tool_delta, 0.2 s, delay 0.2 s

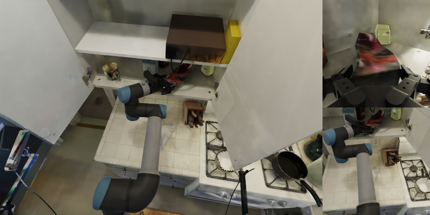R 48 668 606, 81 24 54, 55 0 -83, 85. Camera 1186, 0 84 54, 100 0 0

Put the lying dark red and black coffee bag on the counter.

R498498506500500500460
